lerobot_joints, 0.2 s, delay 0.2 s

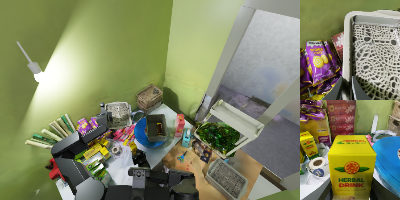R joints -27 15 84 -100 -32 -50 9, 385 76 160, 83 51 -23, 53 -85 -1, 46. L joints 71 -46 -68 106 49 69 -78, 542 291 402, 68 18 -71, 26 -96 0, 12. Camera -108 -43 1290, 68 1 -73, 3 -100 1
{"right_j1.pos": -27.4, "right_j2.pos": 15.5, "right_j3.pos": 84.1, "right_j4.pos": -99.8, "right_j5.pos": -32.3, "right_j6.pos": -50.2, "right_j7.pos": 9.3, "right_grip.pos": 46, "left_j1.pos": 70.9, "left_j2.pos": -46.4, "left_j3.pos": -68.0, "left_j4.pos": 106.2, "left_j5.pos": 48.8, "left_j6.pos": 69.0, "left_j7.pos": -77.6, "left_grip.pos": 12}

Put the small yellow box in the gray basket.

{"right_j1.pos": -44.6, "right_j2.pos": 19.5, "right_j3.pos": 79.8, "right_j4.pos": -112.4, "right_j5.pos": -34.0, "right_j6.pos": -59.3, "right_j7.pos": 40.2, "right_grip.pos": 1, "left_j1.pos": 70.9, "left_j2.pos": -46.4, "left_j3.pos": -68.0, "left_j4.pos": 106.2, "left_j5.pos": 48.8, "left_j6.pos": 69.0, "left_j7.pos": -77.6, "left_grip.pos": 0}
